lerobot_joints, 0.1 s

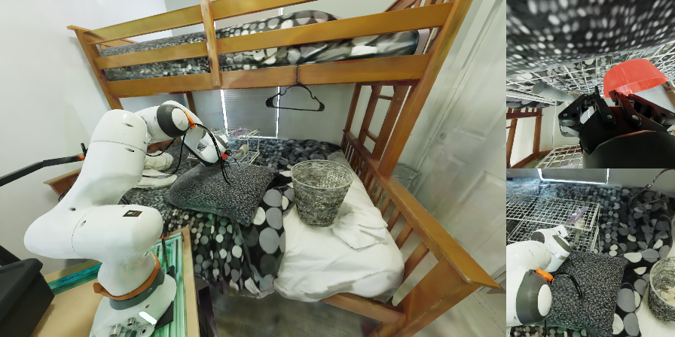R joints 66 44 -16 -91 -44 184 68, 458 715 175, 48 56 -67, -63 75 17, 31. Camera 235 -351 620, 33 81 -48, 91 -40 -5
{"j1.pos": 66.1, "j2.pos": 43.6, "j3.pos": -16.2, "j4.pos": -91.2, "j5.pos": -44.2, "j6.pos": 183.6, "j7.pos": 68.0, "grip.pos": 35}

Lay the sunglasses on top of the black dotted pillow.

{"j1.pos": 71.0, "j2.pos": 35.9, "j3.pos": -20.8, "j4.pos": -100.4, "j5.pos": -45.8, "j6.pos": 184.3, "j7.pos": 70.1, "grip.pos": 34}
